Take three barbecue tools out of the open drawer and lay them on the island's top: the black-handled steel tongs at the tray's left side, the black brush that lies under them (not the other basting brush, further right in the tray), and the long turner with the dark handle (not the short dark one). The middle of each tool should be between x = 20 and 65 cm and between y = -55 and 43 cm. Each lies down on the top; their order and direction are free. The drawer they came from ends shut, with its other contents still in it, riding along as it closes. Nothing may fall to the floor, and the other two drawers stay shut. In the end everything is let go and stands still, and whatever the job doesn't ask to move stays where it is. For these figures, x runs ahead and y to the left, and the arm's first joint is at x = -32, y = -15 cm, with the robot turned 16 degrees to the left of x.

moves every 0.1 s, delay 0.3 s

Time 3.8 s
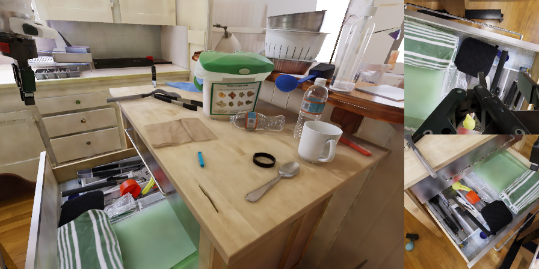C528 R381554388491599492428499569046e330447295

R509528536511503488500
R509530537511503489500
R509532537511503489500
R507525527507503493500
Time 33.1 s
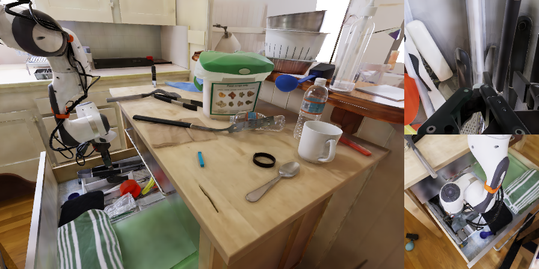C528 R393664455513599504455502589034e389505392

R499517507503501501500
R499516507503501501500
R498516507
R498516507
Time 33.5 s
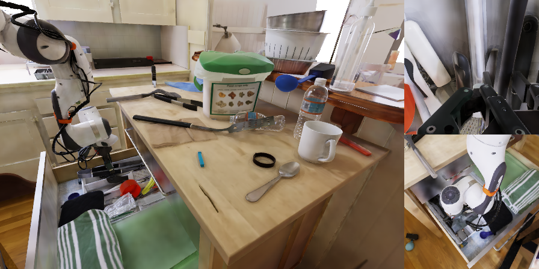C528 R393669455513599504455503589034e389510393

R498516506
R498514506
R497512506
R497509505
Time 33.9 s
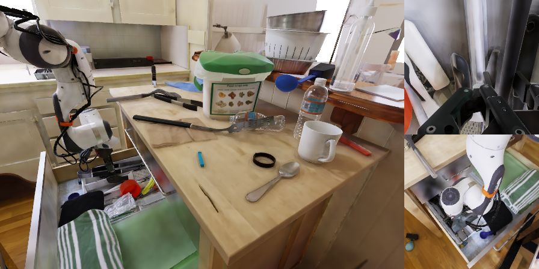C528 R394671456514599504455503589034e389512393

R497507505
R497506505
R497506505
R497505503
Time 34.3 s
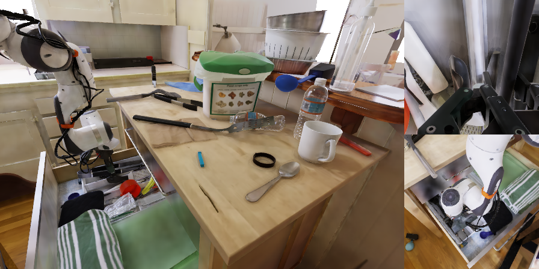C528 R394673456514599504455502589034e389514394

R498504502
R499502501
hold
hold
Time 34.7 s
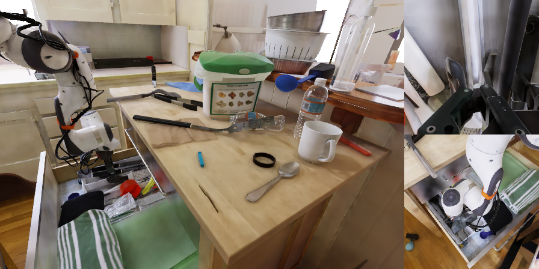C528 R393674457512599506456500590034e389515394

hold
hold
R501499499500500500466
R501499499500500500466
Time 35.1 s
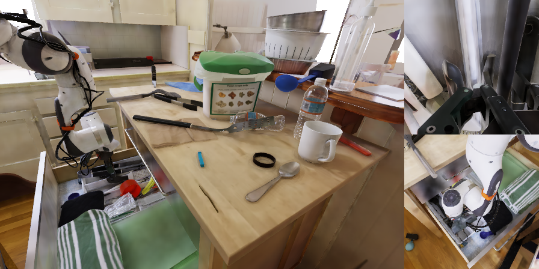C528 R393675457512599506456500590034e389516394

R500499499499500500468
R500499500499500500478
R500499499499500500486
R500499499499500500486
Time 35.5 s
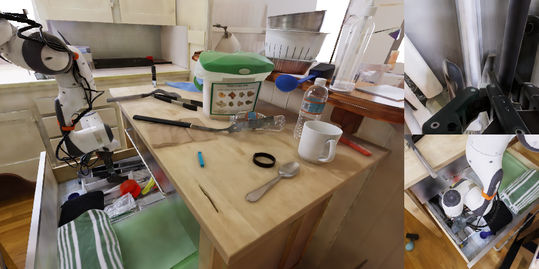C528 R393675457513599507456500590014e389516394

R500499499499500500486
hold
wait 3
R491494494
R482488488
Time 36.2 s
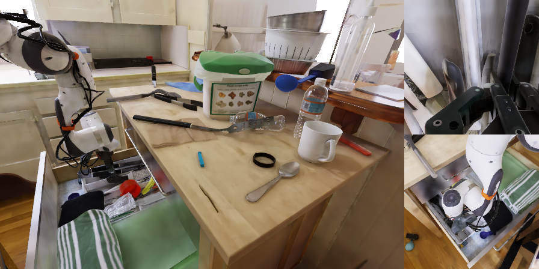C528 R393674457513599506456500590014e389516394

R473480482
R467471477
R470454477500500501490
R477440478
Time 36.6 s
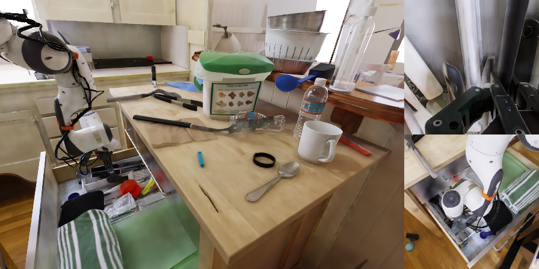C528 R390674456512599505456501590014e388514394

R488434481500501502490
R493434482
R497451484e499451484
R498468485
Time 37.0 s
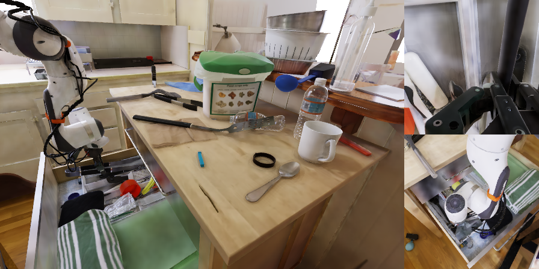C528 R382664452512599505455501589014e385504394

R498483487
R497491490
R498494493
R499493496
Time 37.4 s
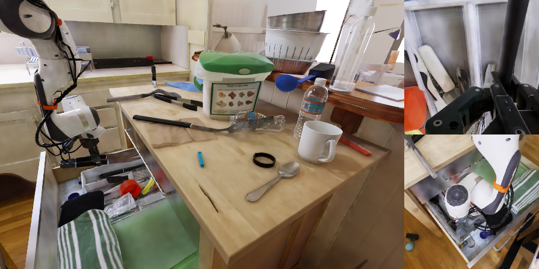C528 R382653449511599505456500590014e384494391

R500493498
R501493500
R501495500
R500498500
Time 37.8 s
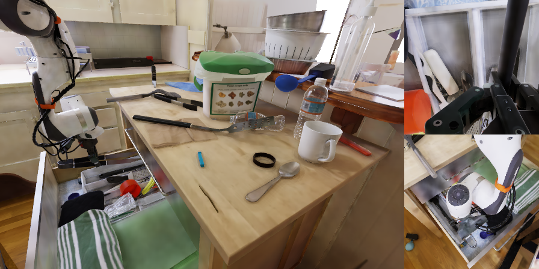C528 R381653448510599504456501590014e384492390

hold
R499502501
R499502501
R499502502
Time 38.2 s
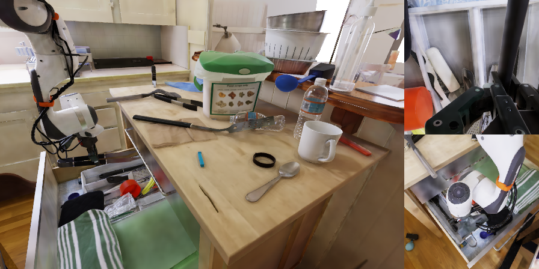C528 R382651447510599504456501590014e384491390

R499502502
R500502502
R500502501
R500502501
R500502501
R500502502
R500502502
R500488497499501503490
R501474492498502506490
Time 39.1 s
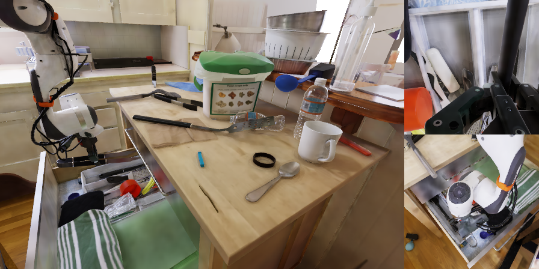C528 R381651447510599504456501590014e385490389

R495456477496503510490
R492440462494505513490
R484431448494504511490
R487445455495502506490
R479447450495502503490
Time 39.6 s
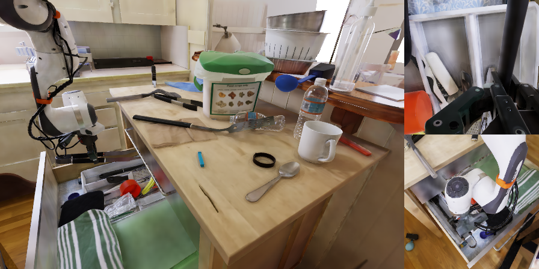C528 R379645446501600503459498591014e389486385

R471447448496502500490
R463441446497503498490
R464433446498503495490e449429450
R478446458499503494490
